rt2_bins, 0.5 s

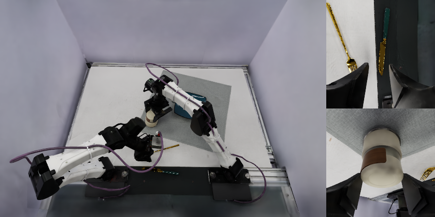R 305 93 89, -6 12 -99, -79 -61 -3, 64. L 63 86 129, -17 -72 -68, -98 2 21, 33. Camera -178 33 962, 52 0 -86, 1 -100 1

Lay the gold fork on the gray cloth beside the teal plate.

0 132 131 152 140 115 127 1 128 128 128 128 128 128 155
